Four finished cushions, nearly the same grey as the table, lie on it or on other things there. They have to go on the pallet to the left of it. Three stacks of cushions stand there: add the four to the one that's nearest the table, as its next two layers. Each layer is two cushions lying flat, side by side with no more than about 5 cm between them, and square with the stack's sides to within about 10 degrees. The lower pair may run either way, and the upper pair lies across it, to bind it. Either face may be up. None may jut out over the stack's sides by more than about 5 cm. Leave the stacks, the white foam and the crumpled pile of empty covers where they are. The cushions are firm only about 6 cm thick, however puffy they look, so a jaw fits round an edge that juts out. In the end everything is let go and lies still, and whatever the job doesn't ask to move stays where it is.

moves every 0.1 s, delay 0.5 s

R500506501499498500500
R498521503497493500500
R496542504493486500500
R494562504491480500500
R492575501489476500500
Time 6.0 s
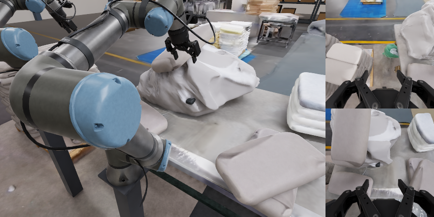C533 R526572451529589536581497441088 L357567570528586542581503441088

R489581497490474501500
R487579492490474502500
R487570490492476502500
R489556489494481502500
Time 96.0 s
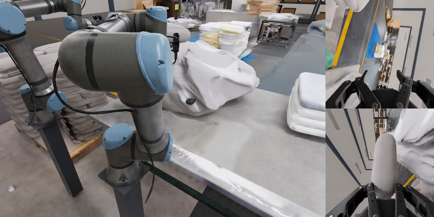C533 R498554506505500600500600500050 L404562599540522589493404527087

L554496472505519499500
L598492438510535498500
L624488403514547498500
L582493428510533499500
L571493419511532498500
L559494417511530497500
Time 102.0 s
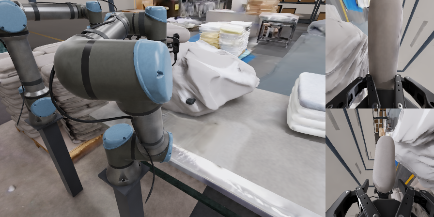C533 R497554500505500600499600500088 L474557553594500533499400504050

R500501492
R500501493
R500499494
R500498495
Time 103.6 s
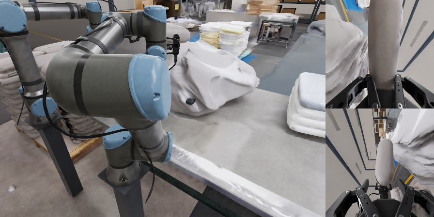C533 R497553492505500600499600500088 L474557553594500533499400504050

L490501521499499500490
L479501544499497499490
L466502566499496498490
L452503583499495498490
L436505594499494498490
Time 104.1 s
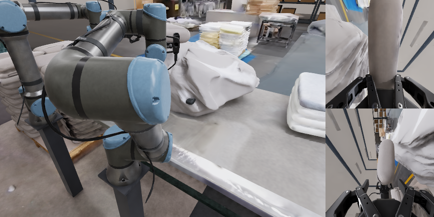C533 R497551491505500600499600500088 L474557553594500533499400504050

L421506598499493498490
L407506597499493497490
L396508590499493498490
L389509579499493498490
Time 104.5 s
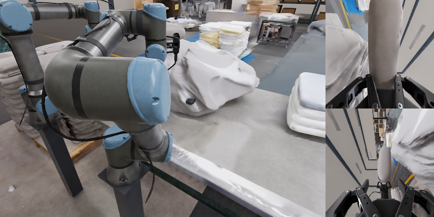C533 R497551491505500600499600500088 L463557573593498537497400505050

L386510566500493499490
L389510552499494500490
L397510539499494500490
L412508527499495500490
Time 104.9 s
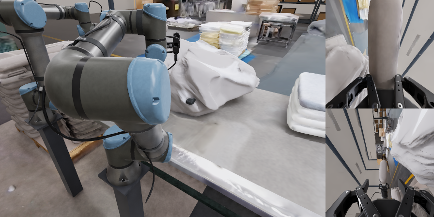C533 R497551491505500600499600500088 L431559608589496545493400505050

L432506517500496500490
L458504508
L481503504
L495502501
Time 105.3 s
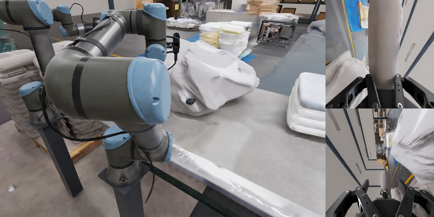C533 R497551491505500600499600500088 L396562627586496551492400505050

hold
hold
hold
L492500505
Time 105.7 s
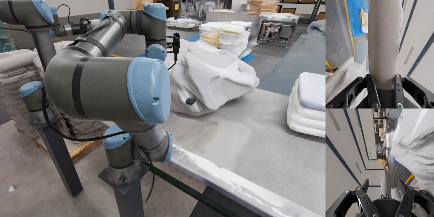C533 R497551491505500600499600500088 L373564633584496555492400505050

L469502518
L435507535501500501490
L397515547502500503490
L365526547502500505490
L404520528501500504490
L390529519500500505490
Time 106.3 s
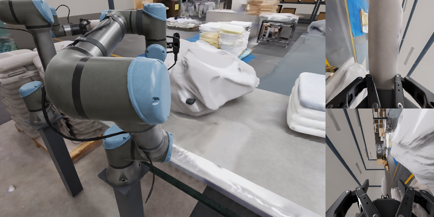C533 R497551491505500600499600500088 L371565634584496555492400505050

L368540508498500507490
L380536507499499507490
L383541492497499507490
L377548480496498508490
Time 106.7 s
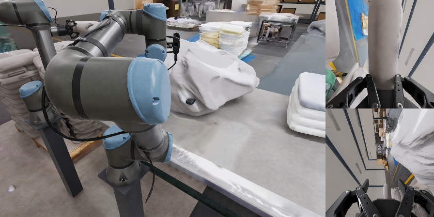C533 R497551491505500600499600500088 L334571648584499555496400504050

L389542482496498507490
L409539476496498506490
L423535475496499505490
L420536473496498505490
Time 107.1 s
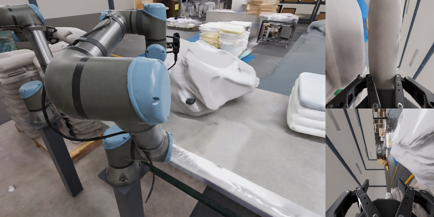C533 R497551491505500600499600500088 L294583651584506555504400505050

L466517486498499502490
L491504497
hold
hold
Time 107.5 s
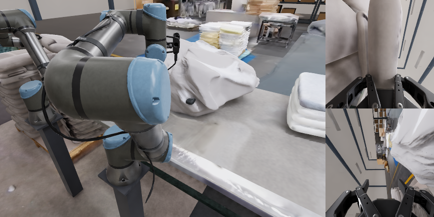C533 R497551491505500600499600500088 L256598644581515556512401510050

hold
L501513503
L504539508
L507550509500499500490
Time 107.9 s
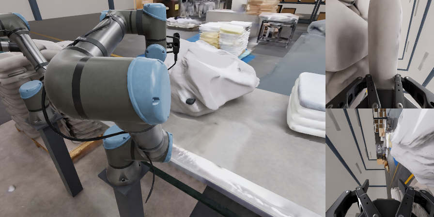C533 R497551491505500600499600500088 L242604639580519557515402513050

L506534506
L503511502
hold
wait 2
L501501500499500500538
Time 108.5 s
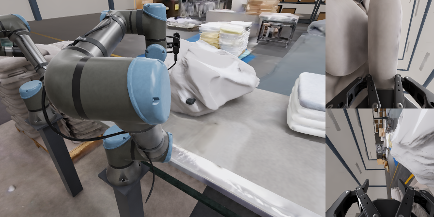C533 R497551491505500600499600500088 L243617641579519557515402513050

L501501500499500501538
L501501500499500501538
L501499500500500501531
L501499500500500501518
L501500500500500501505
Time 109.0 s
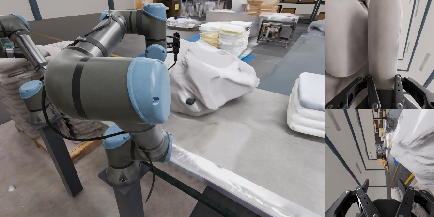C533 R497551491505500600499600500088 L244617641579520557515402513050

L503504502496500506500
L505508503492500511500
L507511505488500516500
L507512505487500517500
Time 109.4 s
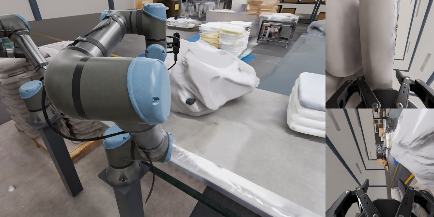C533 R497551491505500600499600500088 L244618641579520557515402514085

L504510503490500514500
L500507499493500510500
L494503495497500505500
L491502493
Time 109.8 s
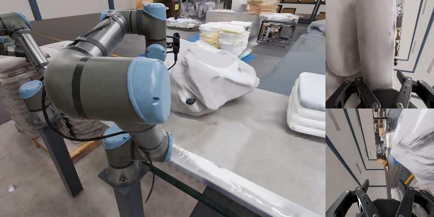C533 R497551491505500600499600500088 L245620642577531556524405519088

L488500491
L486499491
L486500491
L486501492
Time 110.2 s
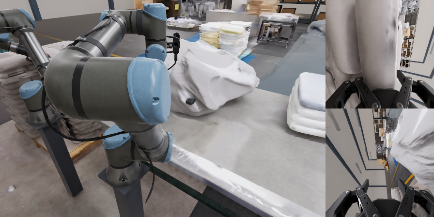C533 R497551491505500600499600500088 L246623643571549551539413530088

L487499493
L488496493
L490492494
L491490494
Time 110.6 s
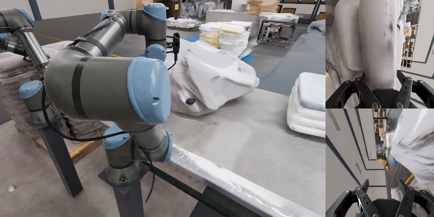C533 R497551491505500600499600500088 L242623640570550550540413531088

L491488495
L491487495
L491487495
L491487495
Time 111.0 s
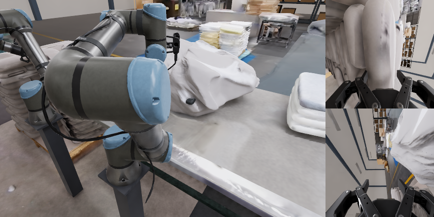C533 R497551491505500600499600500088 L239622637570550550540413531088

L491487495
L491487495
L492488495
L491487495
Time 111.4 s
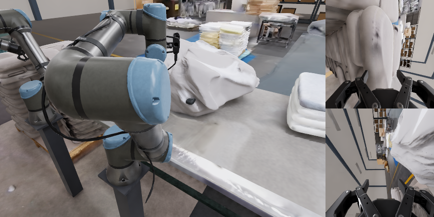C533 R497551491505500600499600500088 L236618635570550550540413531088

L494492497
L496496498
hold
hold
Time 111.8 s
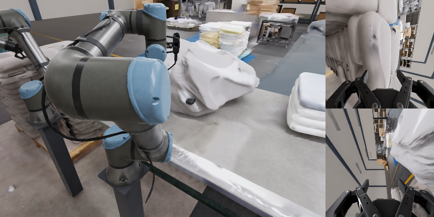C533 R497551491505500600499600500088 L233613633570550550540413531088

hold
hold
hold
hold
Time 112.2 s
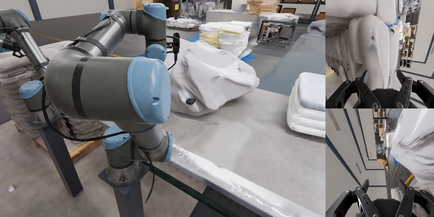C533 R497551491505500600499600500088 L232611632570550550540413531088

hold
hold
hold
hold
